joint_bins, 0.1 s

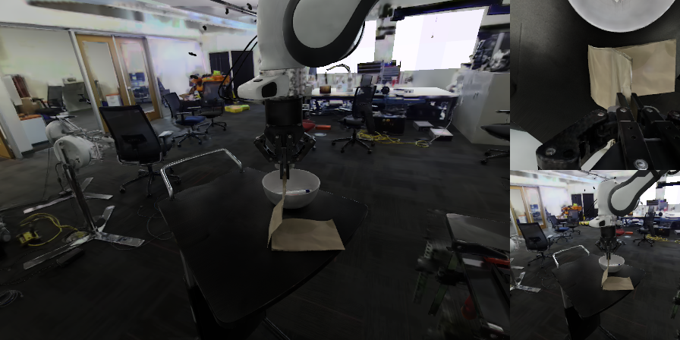R joints -5 14 4 -118 -2 131 -106, 579 -10 166, -2 0 -100, -96 -26 2, 8. Camera 417 452 401, 41 -81 -42, -90 -44 -5

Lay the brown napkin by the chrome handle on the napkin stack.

126 125 128 115 128 138 126 1
